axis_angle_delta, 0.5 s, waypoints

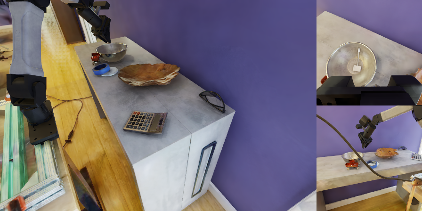R 381 389 150, 62 24 -74, 41 -91 6, 26. Camera 118 -530 433, 41 65 -64, 83 -56 -4

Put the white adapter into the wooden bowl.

position: 0.3 5.1 -2.1; rotation: 0.23 0.26 -0.94 5.7; gripper: 2.6
